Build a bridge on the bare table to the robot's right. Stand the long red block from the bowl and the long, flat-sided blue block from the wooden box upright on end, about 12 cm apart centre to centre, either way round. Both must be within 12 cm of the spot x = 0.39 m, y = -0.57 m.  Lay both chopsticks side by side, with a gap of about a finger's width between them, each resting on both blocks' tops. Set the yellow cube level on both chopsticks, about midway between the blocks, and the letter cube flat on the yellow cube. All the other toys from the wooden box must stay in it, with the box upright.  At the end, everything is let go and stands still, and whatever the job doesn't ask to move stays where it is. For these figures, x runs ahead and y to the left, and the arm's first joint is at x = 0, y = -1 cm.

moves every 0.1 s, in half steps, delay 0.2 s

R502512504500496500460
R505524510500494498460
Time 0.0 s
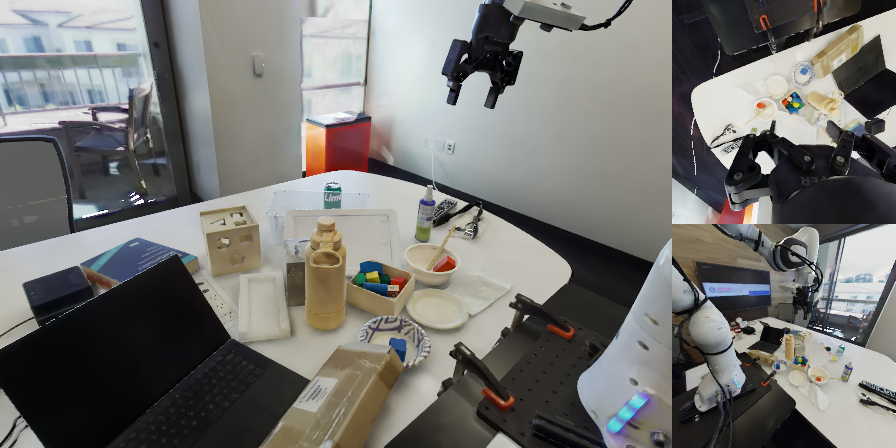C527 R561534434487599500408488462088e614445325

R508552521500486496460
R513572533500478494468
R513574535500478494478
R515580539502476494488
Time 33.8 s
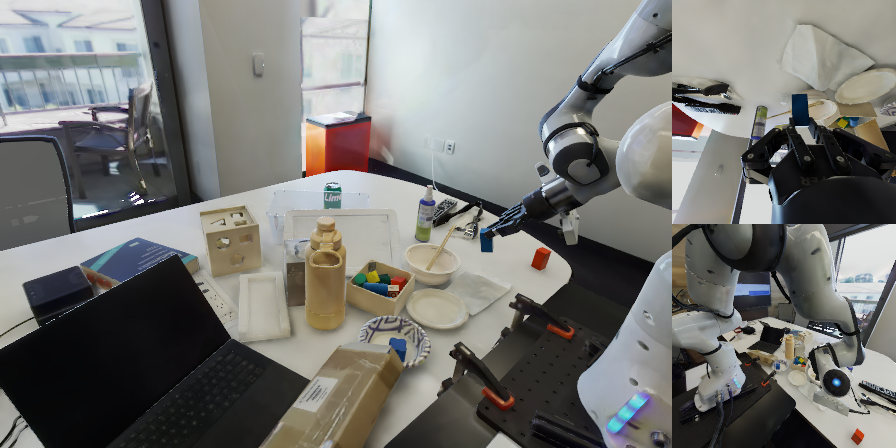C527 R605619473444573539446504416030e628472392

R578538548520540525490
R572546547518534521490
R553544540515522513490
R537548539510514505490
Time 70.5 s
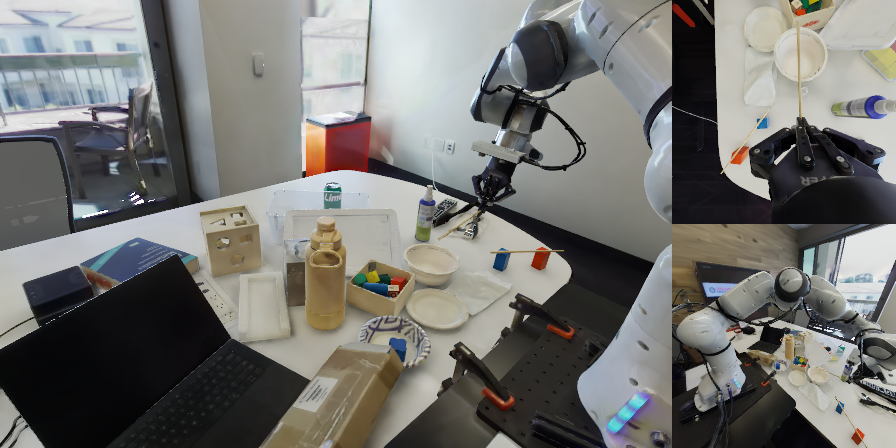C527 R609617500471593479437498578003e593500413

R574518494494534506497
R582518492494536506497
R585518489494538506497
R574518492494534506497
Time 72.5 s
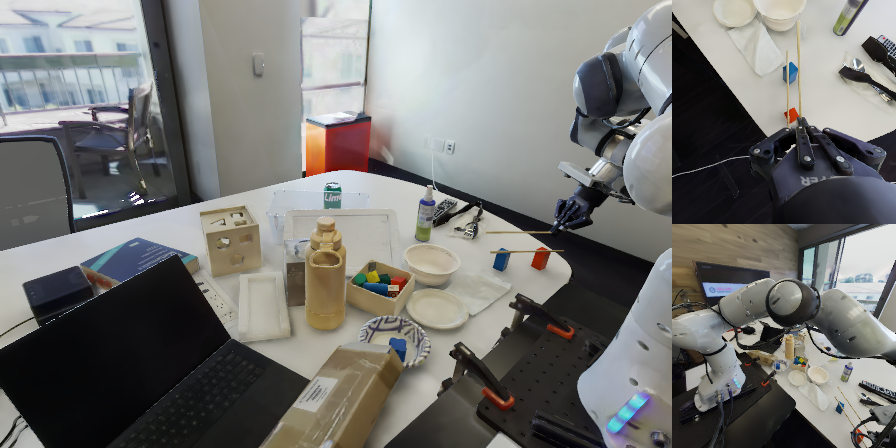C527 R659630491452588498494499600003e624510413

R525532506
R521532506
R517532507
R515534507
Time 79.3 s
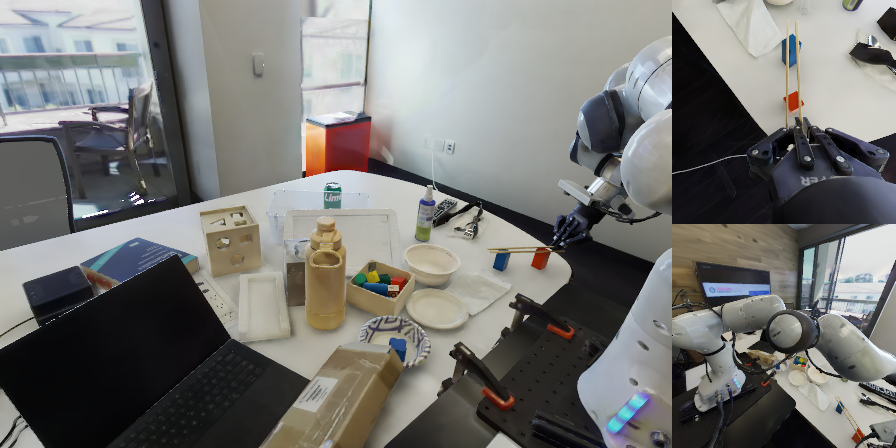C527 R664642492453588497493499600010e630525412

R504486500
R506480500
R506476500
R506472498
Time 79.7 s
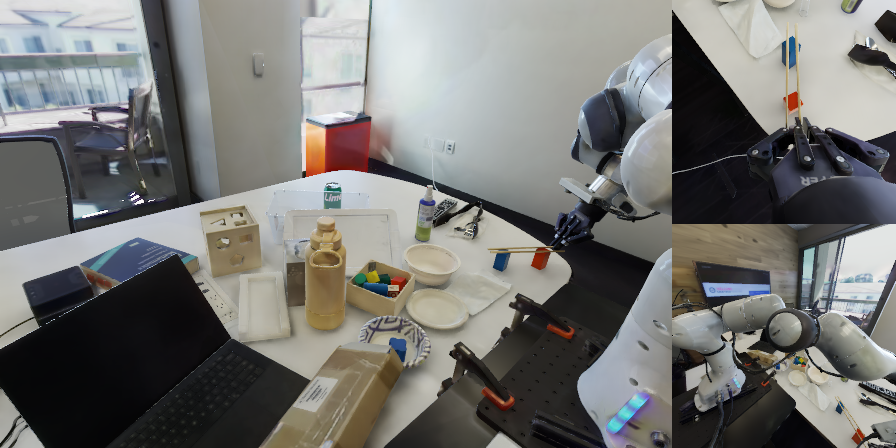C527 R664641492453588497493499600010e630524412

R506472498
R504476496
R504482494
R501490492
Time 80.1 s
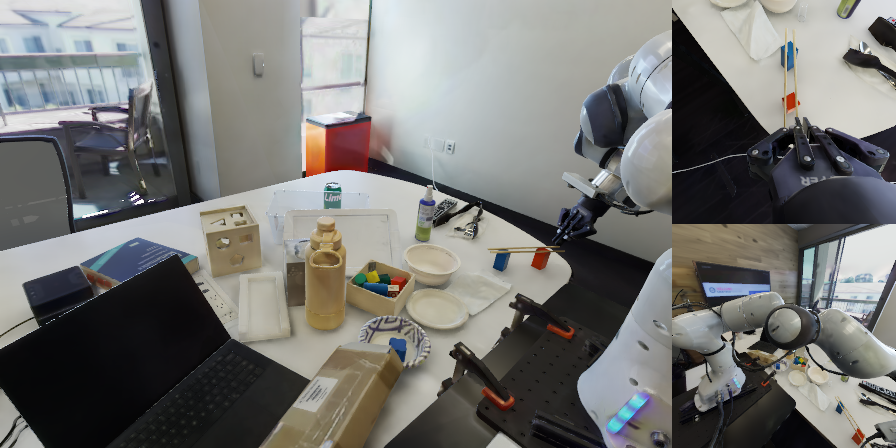C527 R665637493452588498493499600010e630522412

R501496492
R499500492
R500502494
R500502494
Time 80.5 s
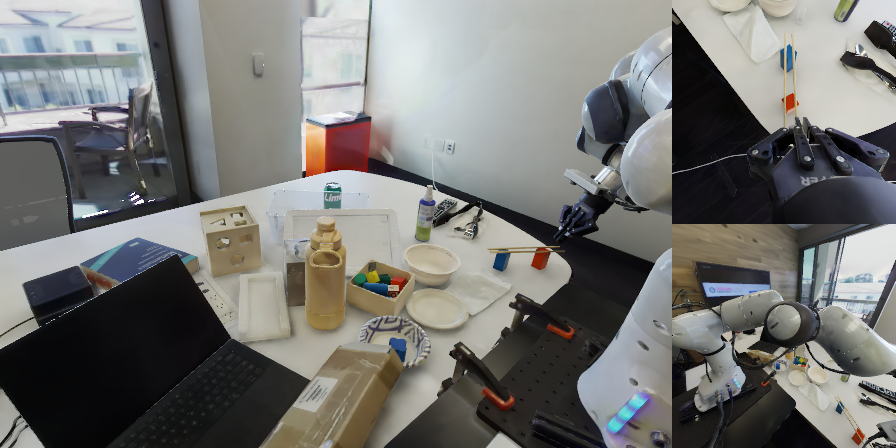C527 R666635493452588498494499600010e630520412

R500500494
R500500494
R500500496
hold
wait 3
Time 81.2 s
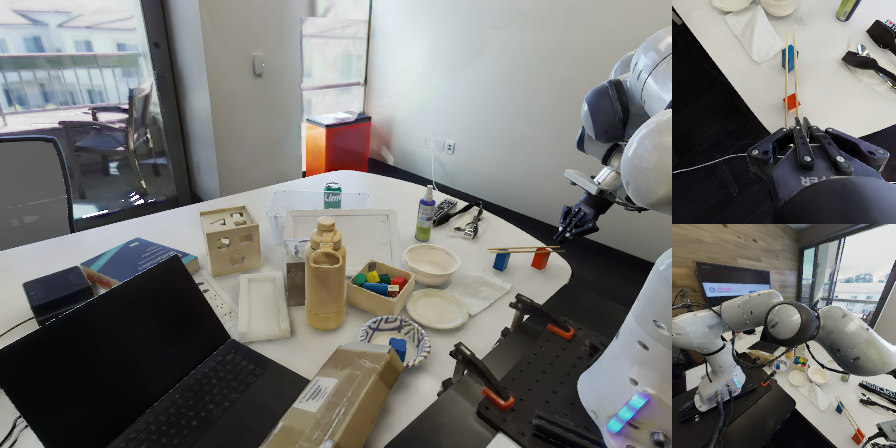C527 R666635492452588497493499600010e630520412

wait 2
R500490500
R500478500
R492454499500498500500
R484436495500494500500
R459434487502482500537
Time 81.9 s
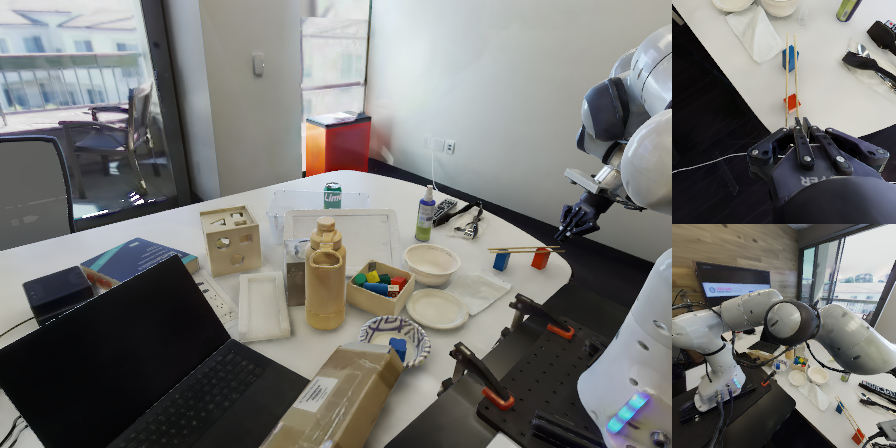C527 R666634492452588497493500600010e629518412

R438438479506470502537
R418458472508462501533
R409476465508458501524
R423488468508464501515
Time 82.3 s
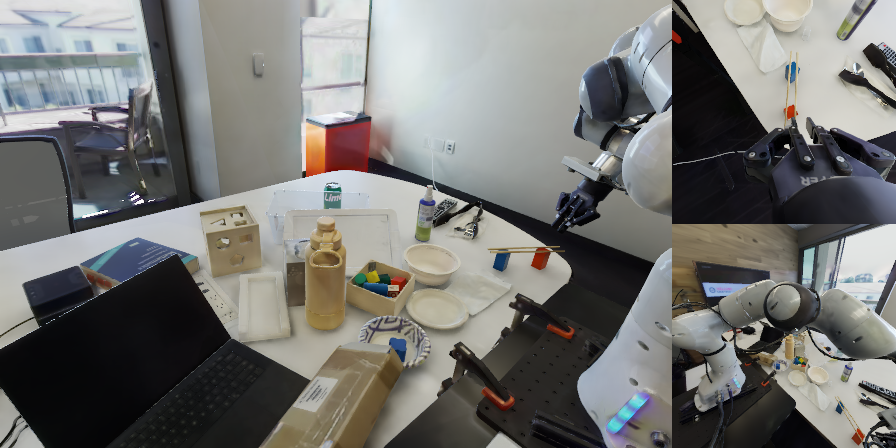C527 R660624492452588494483498599028e625511412

R427494469510464499505
R432496471512462499500
R444496476512466497500
R438494479512464497500
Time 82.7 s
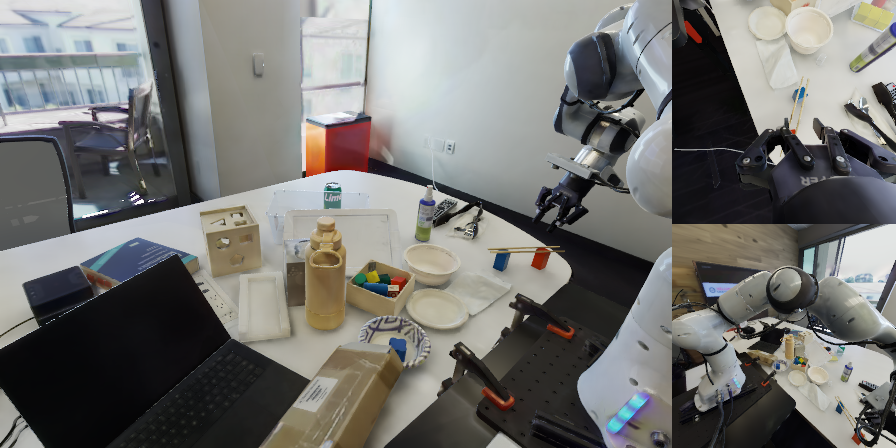C527 R646622487452587486464495593047e617503413

R430492481514462499500
R441494484514466499500
R435494485514466499500
R433494483514462499500
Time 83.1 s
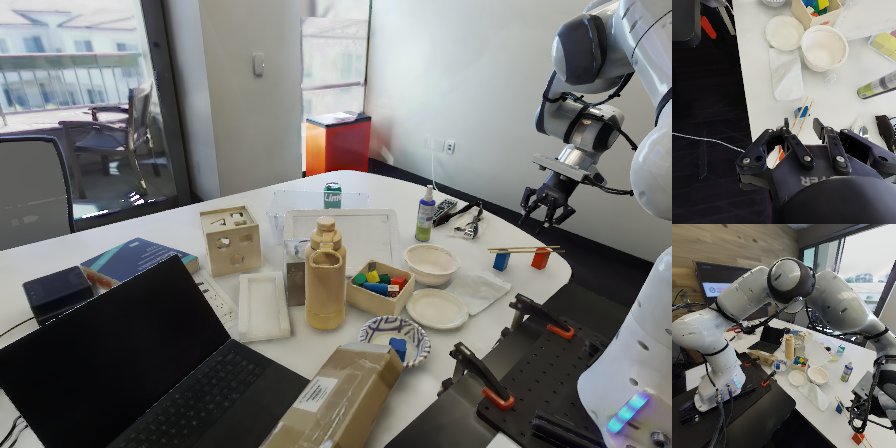C527 R634621483455587480447492584047e609497412

R443494486514468499500
R439492487514466499500e473458482
R435492487516462499500
R445492490516466499500
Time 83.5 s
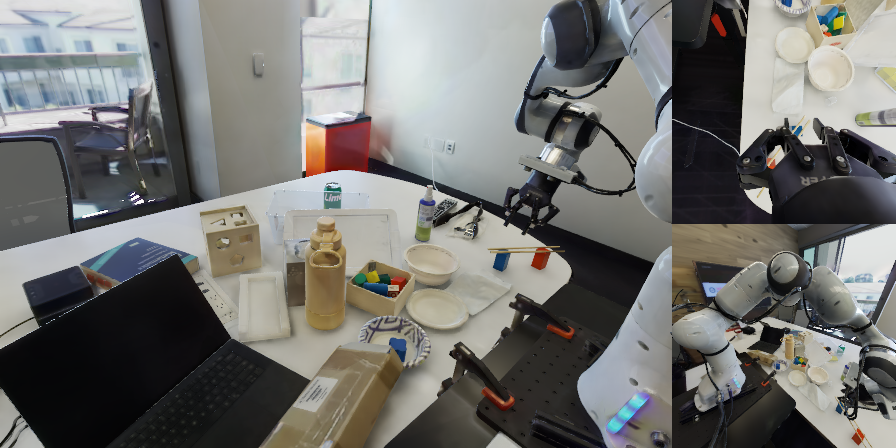C527 R622620479458587475432488573047e603492410

R439490489516466499500
R435490487516464501500
R445492490514468499500
R439492491514466499500
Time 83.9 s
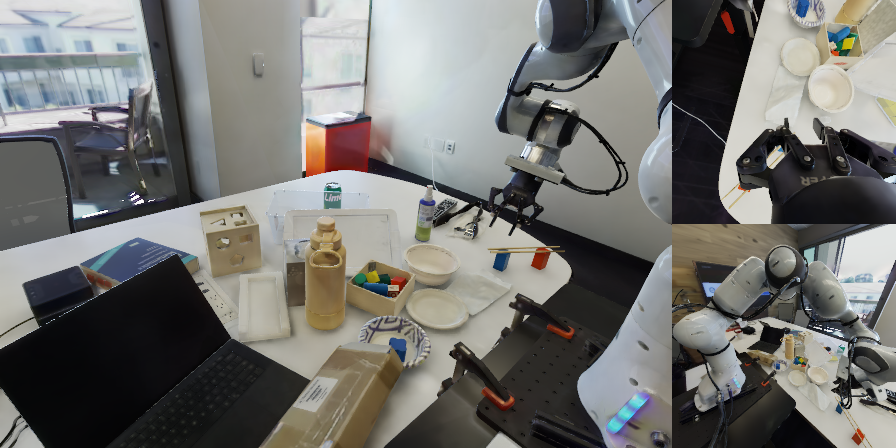C527 R611619475462588471420485558047e598487408

R437492491516462499500
R445494494516466499500
R441494494516466501500
R437492493516464501500
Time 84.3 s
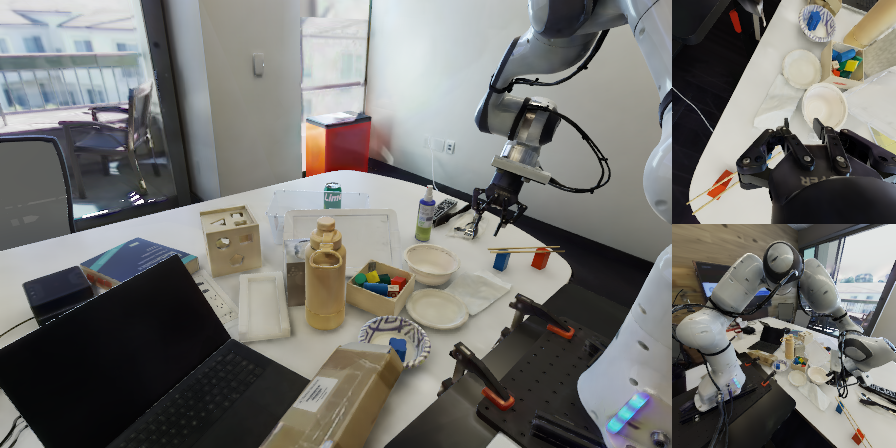C527 R599618472467588467411482541047e592483405

R448492498514468501500
R442492498514466501500
R436492499516462501500
R448494502516468501500
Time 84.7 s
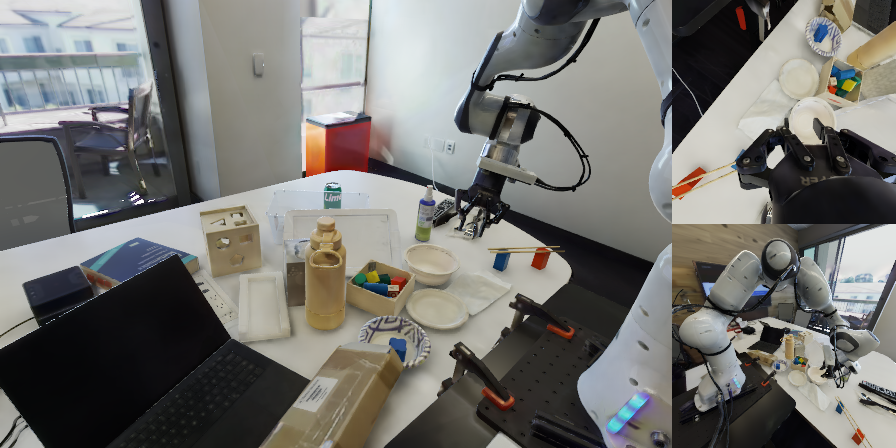C527 R588617468472589465405479523047e587479402

R442498502514464503500
R438500505512458505500
R434504509511452507500
R433508515511450507500
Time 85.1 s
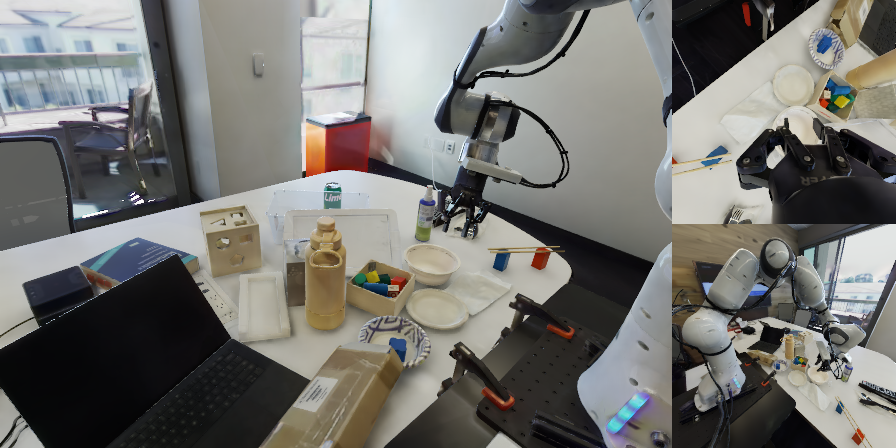C527 R577616465477590463403476503047e583477400

R434510523509448509500
R434512529509448511500
R434516533507448512500
R434522533503448512500
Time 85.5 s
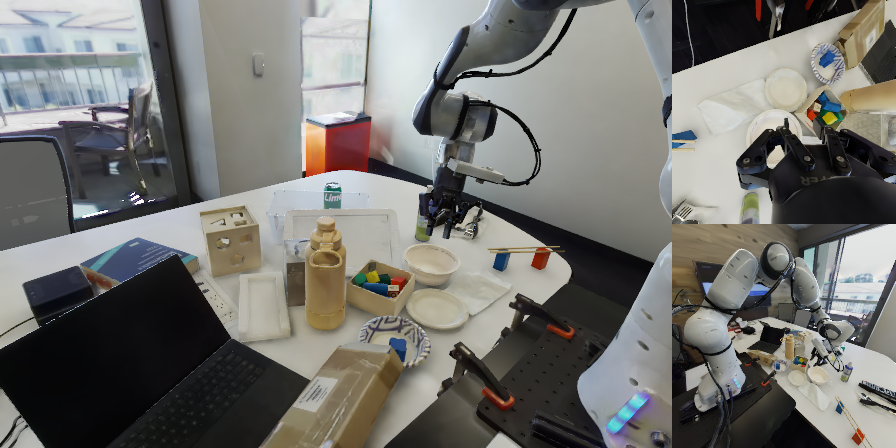C527 R565616461483590459407472477047e579477398

R434526533501446512500
R432528533501446512500
R430530535501446512500
R428530534501446510500
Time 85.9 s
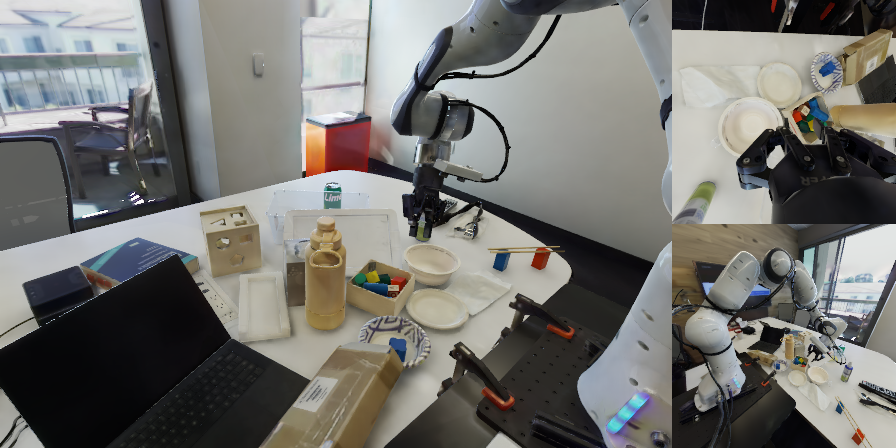C527 R554616460490589456419467452047e576480399

R426530534501446510500
R424530534501446512500
R424530534501446512500
R426530536501448512500
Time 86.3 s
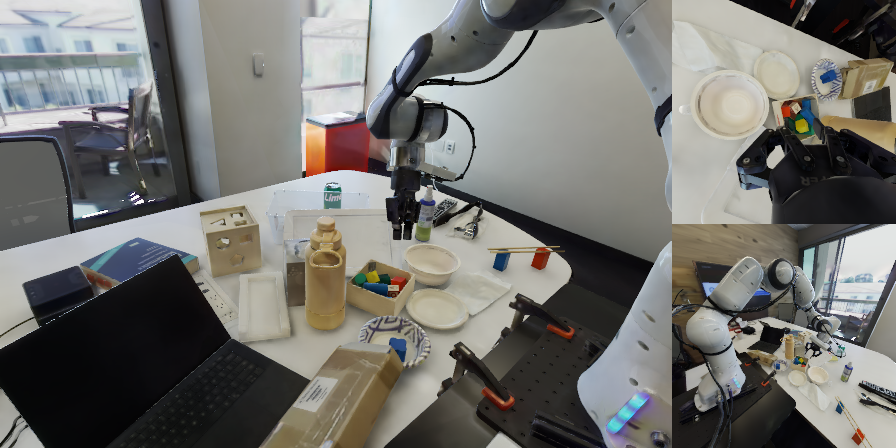C527 R543618460498589454438462431047e571485400

R432538531501452512500
R438546525501456512500
R458542525501470508500
R473550520500480506500
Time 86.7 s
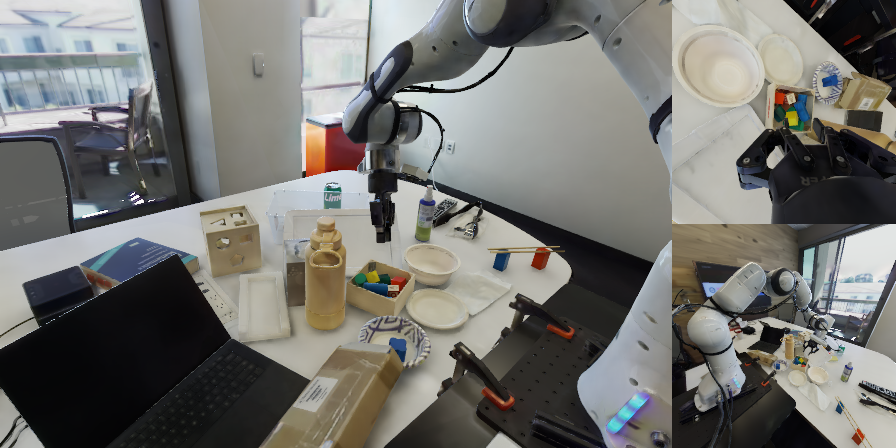C527 R532620459505588454461459418047e566490401

R485550519500488504500
R491550519502492504500
R491548519502494504500
R490542523504494504500
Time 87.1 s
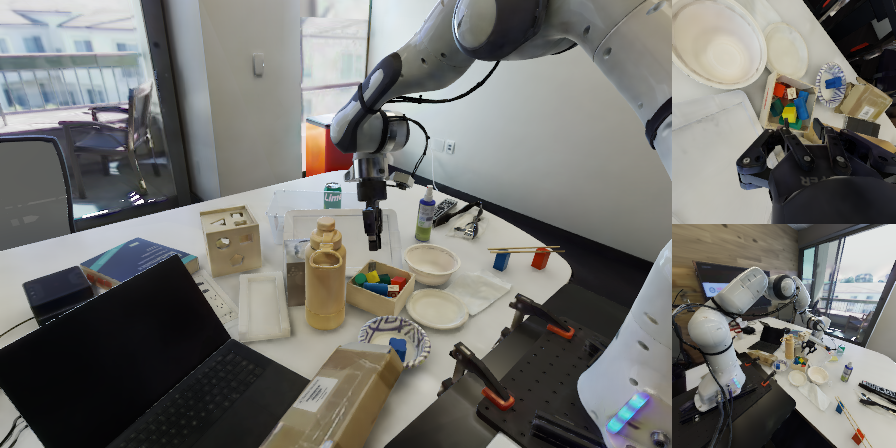C527 R528625457509588453471458414047e564494401

R490540527506496504500
R490538527506498504500
R492540527506500504500
R492540527506500504500
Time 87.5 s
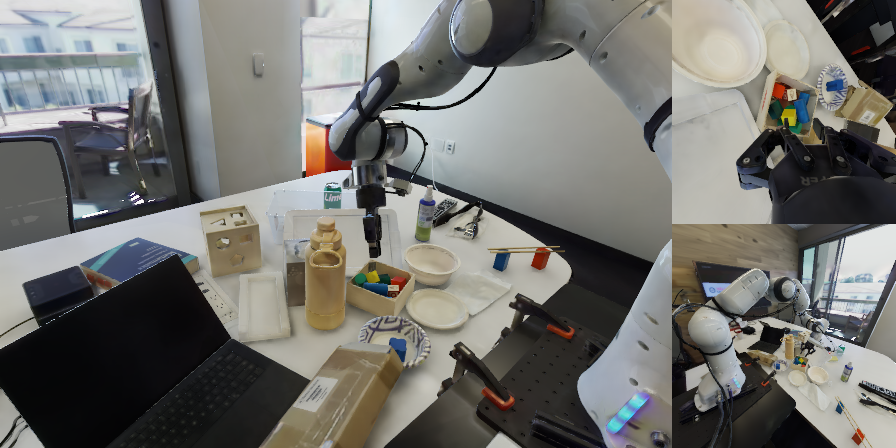C527 R528628455510587452474456414047e563496402

R494540527506500504500
R492534527506500506500
R492528529506502506500
R492524529506502504500
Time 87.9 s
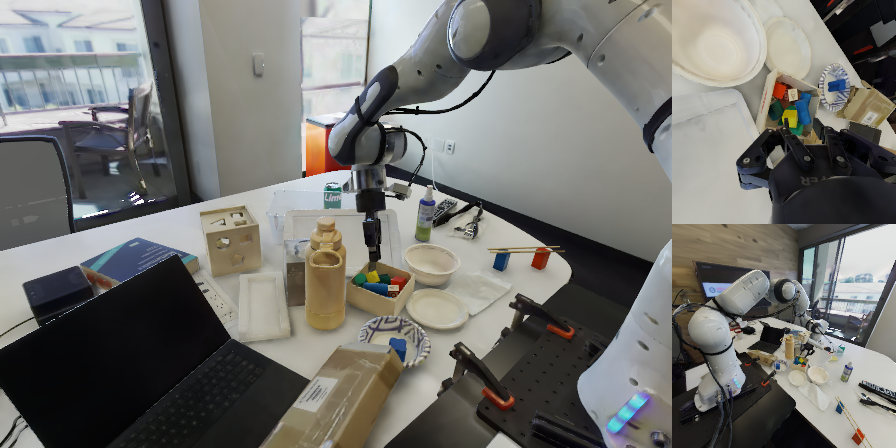C527 R528631454511587452474456414047e563497402

R492522529506502504500
R492522529506502504500
R492522529506502504500
R494518527504502504500
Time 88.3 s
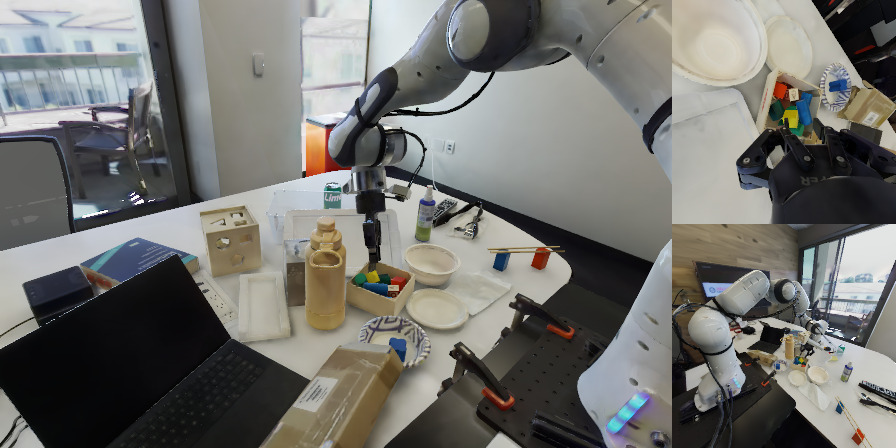C527 R528632455511588453474457414047e562498402

R496514520
R497508514
R499504508
R498500504
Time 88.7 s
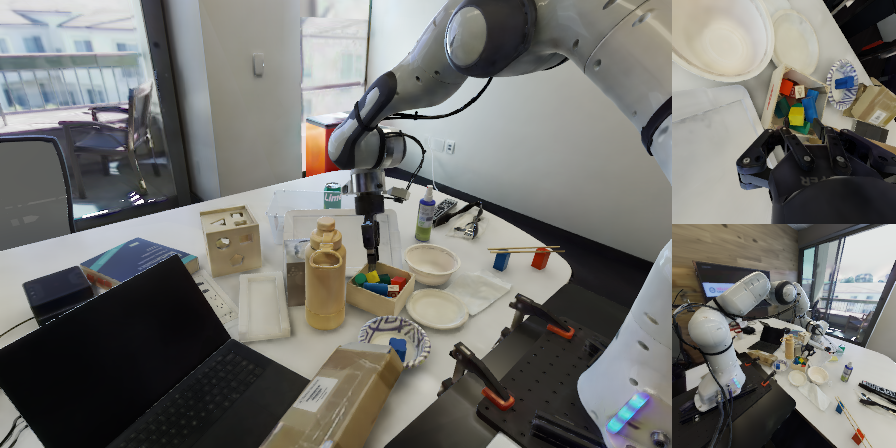C527 R527634457510589455474458413047e562499403

R498498500
R498496496
R498496496
R500496496
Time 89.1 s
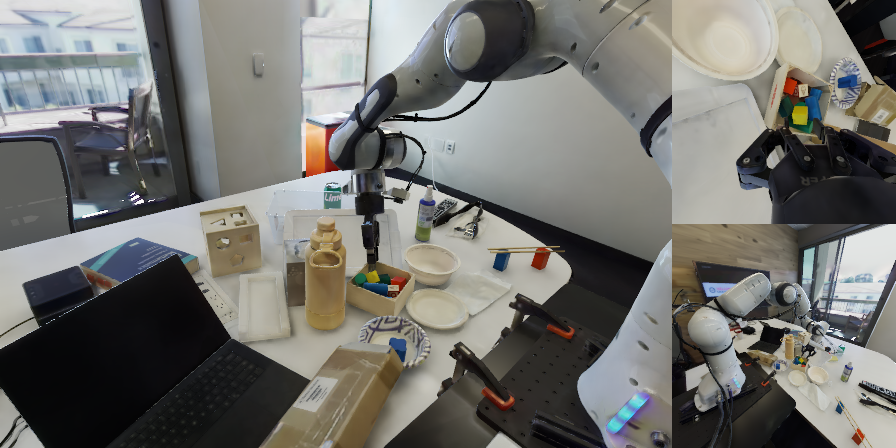C527 R527635459509589455474459413047e563501404

R502496496
R502496496
R502496496
R502496496
R502496496
R502500494
R501502492500498500500
R503508488502496498500
R503514484
R502522480502494498500
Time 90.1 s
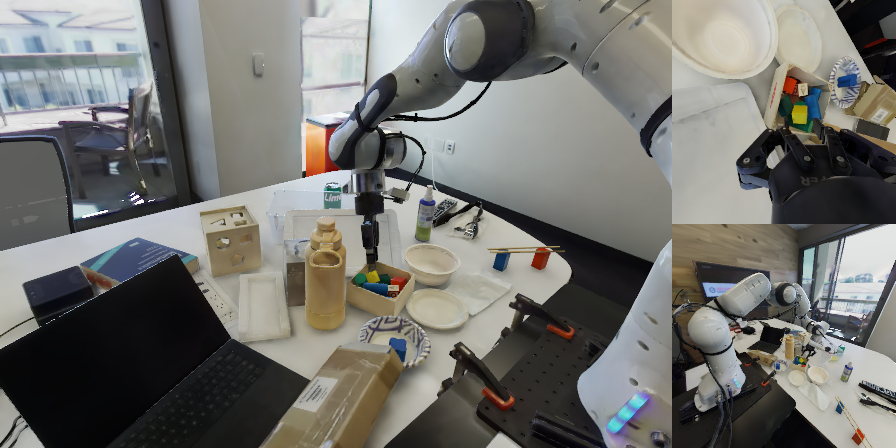C527 R527635459508589455475458413047e562501403

R504528480504494498500
R505532484504494500500
R507532487506496500500
R508526493
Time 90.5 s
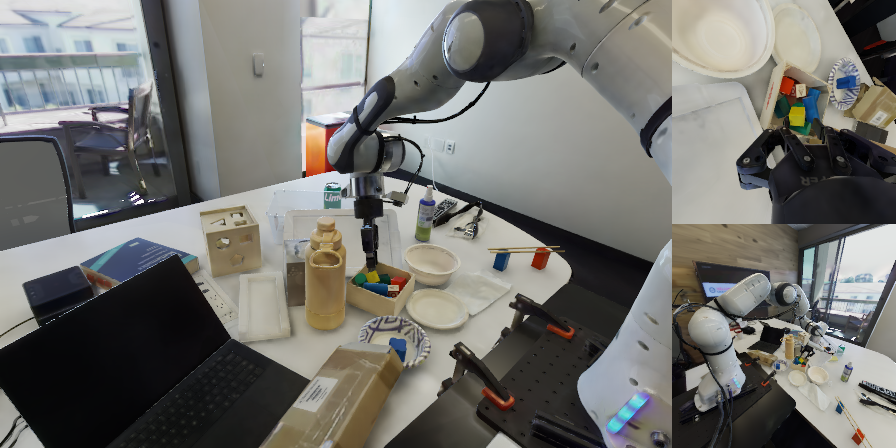C527 R526636456509588454476457413047e562501403

R506524494
R504522494
R504520494
R502520494
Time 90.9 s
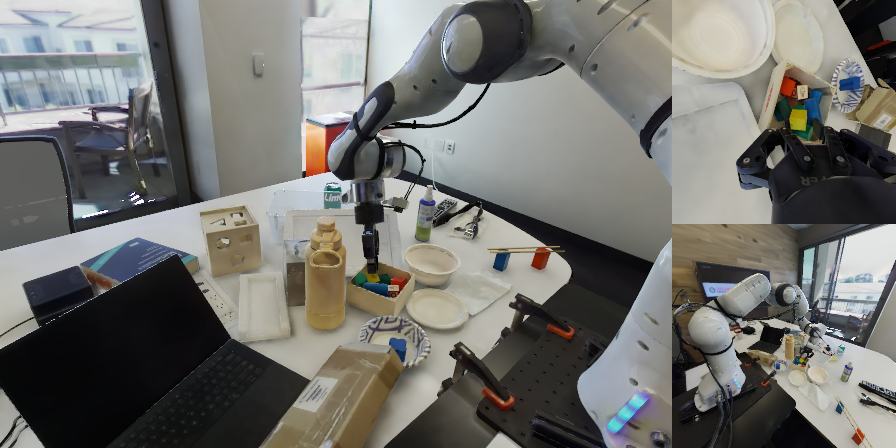C527 R527639454510589455477458412047e561502403

R502520494
R502518496
R502516496
R500514498
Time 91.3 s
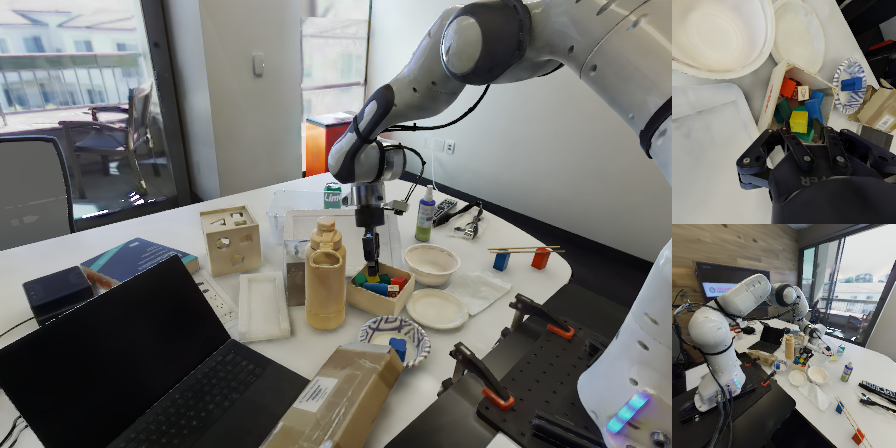C527 R528641454510589455477458412047e561502403

R500512498
R500510498
R500510498
R500508498
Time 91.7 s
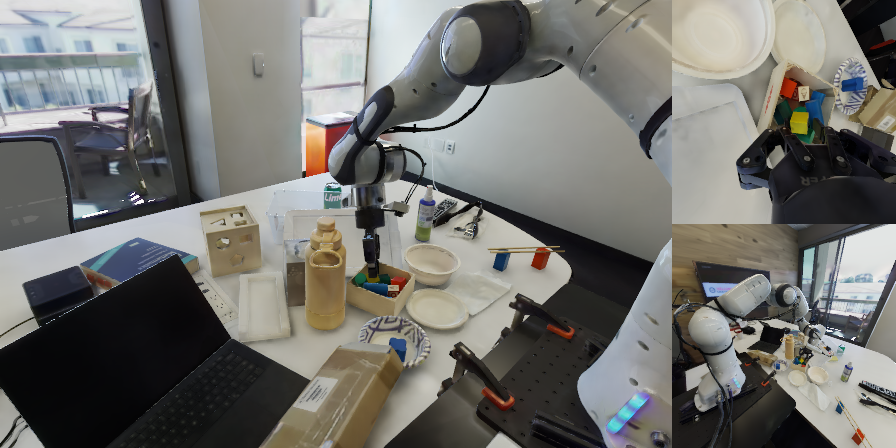C527 R528641453510589455477458412047e561502403

R500506498
hold
hold
hold
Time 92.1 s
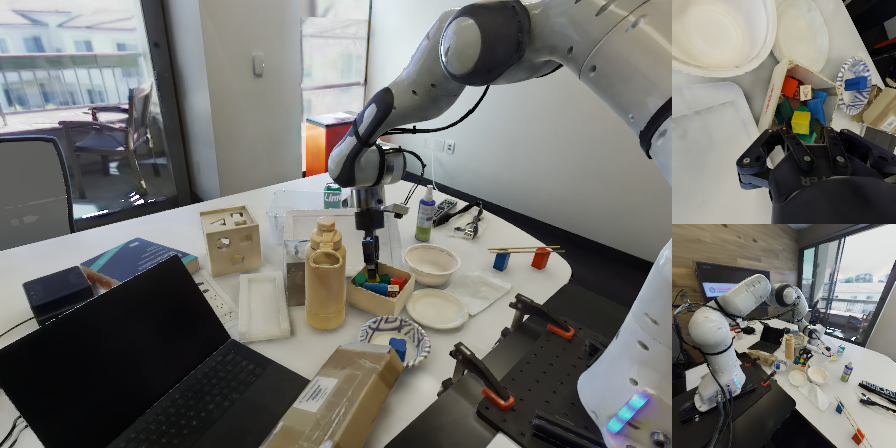C527 R527643454510590457477460411047e561502403

hold
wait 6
R502500498498500498460
R502500498498500498460
R502500498498502500460
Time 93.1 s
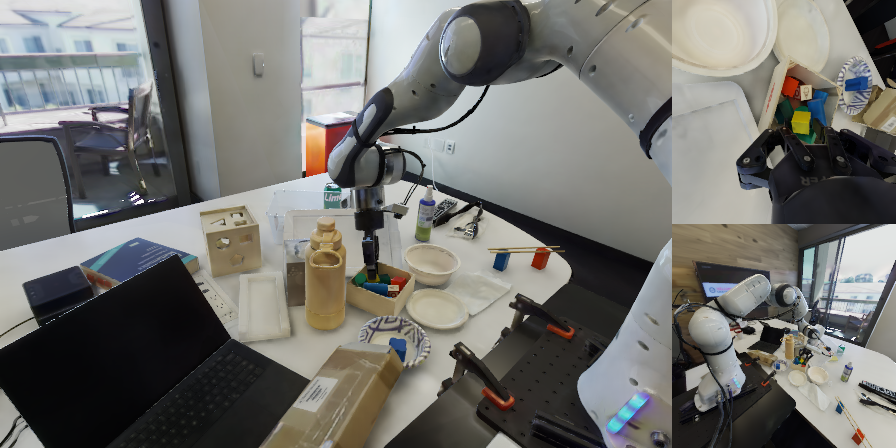C527 R527643454510590457478460411045e561502403

R502502498500502500466
R500502502500502500468
R500500502500502500468
R500500502500502500468
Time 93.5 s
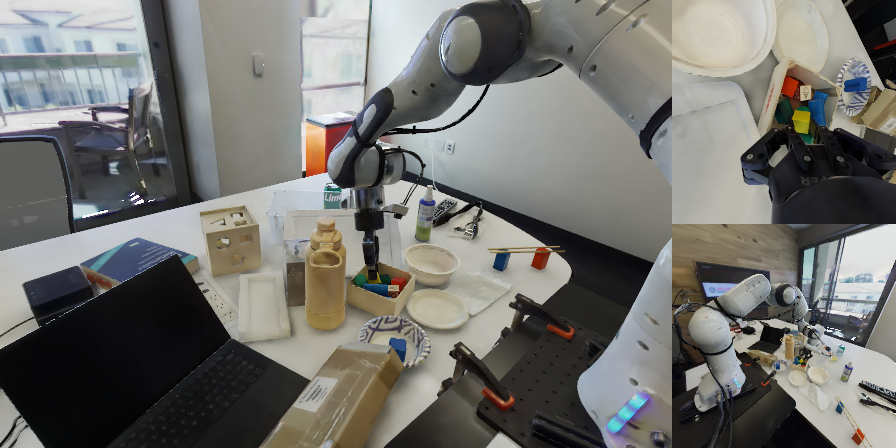C527 R527643453511589457478460411032e561502403

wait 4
R500496504
R500490506
R501472508
R503452512
R511420515
R519390515500504500490
R533380512504512498490
R547380506508520497490
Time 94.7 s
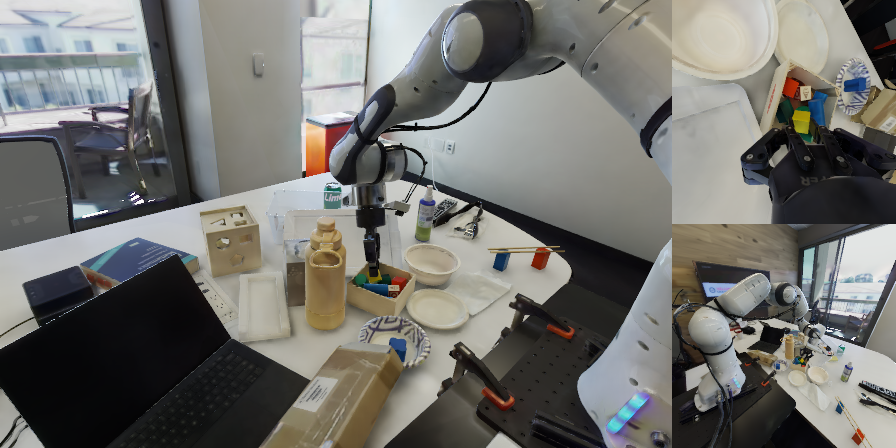C527 R528640455510590457477460411032e562500403

R558404502512532497490
R564428499516540499490
R566450501520548500490
R566460501522550500490
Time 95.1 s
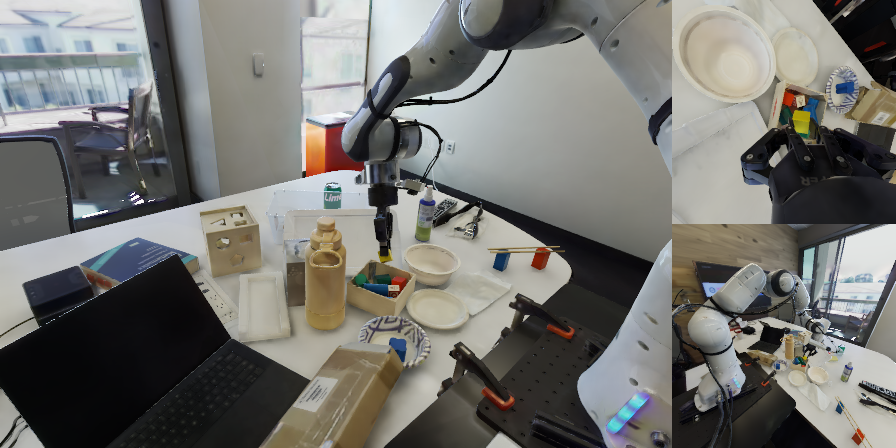C527 R536627459507592461467465412032e566489400

R564462501524552500490
R560460503524552500490
R558458504526552502490
R559456506526552502490
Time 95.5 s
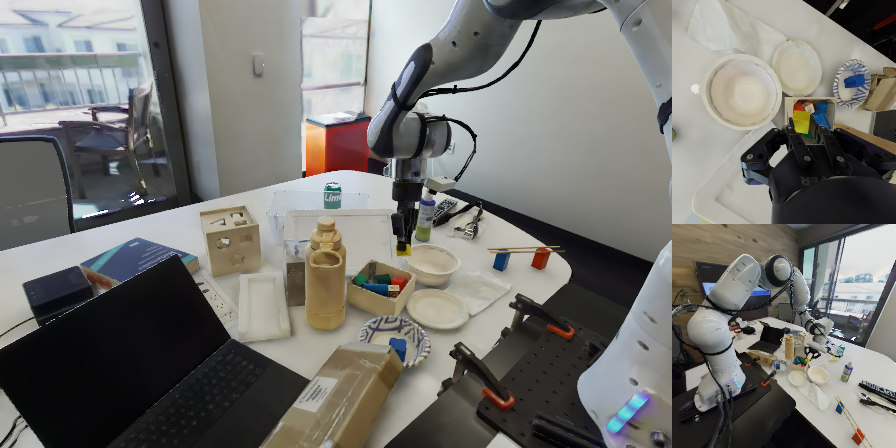C527 R548625461500596471446475420032e571480397

R559456508524552502490
R561456507524552502490
R559456512524552502490
R559458512524552500490
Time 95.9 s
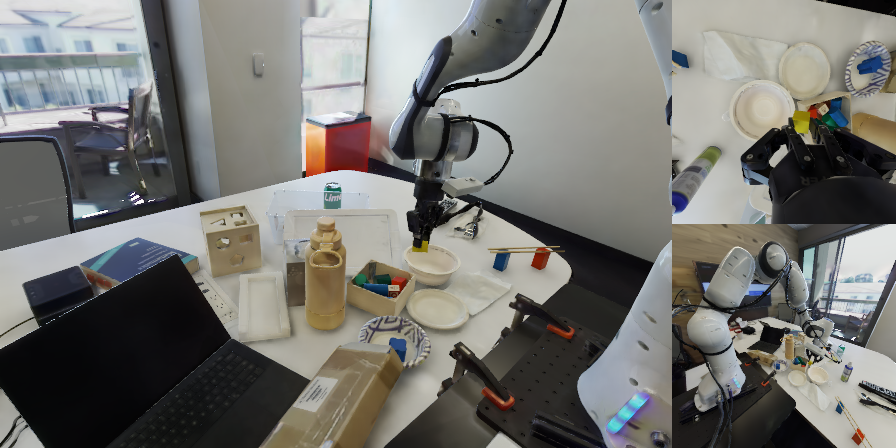C527 R559623463495599484426486434032e574474393

R559460514524552500490
R557460516526552502490
R561462517524550500490
R566466519522550496490
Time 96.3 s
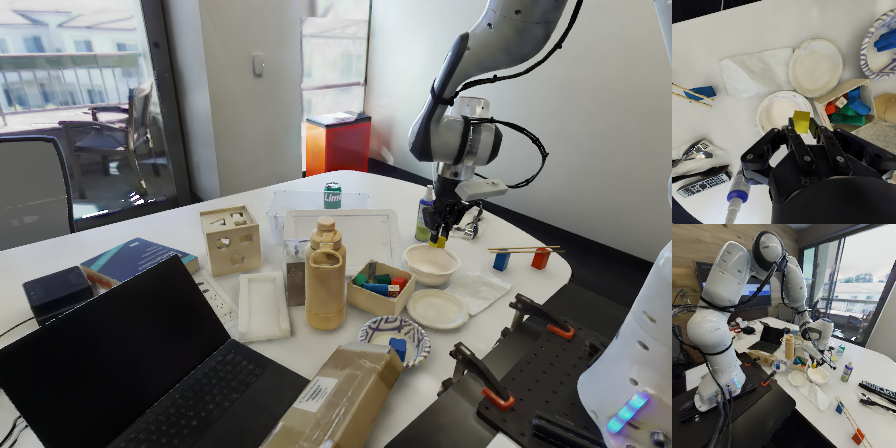C527 R570621466494600498411494455032e577469391

R572470523517550493490
R576474526515550491490
R550476522512536493490
R548482526511536491490
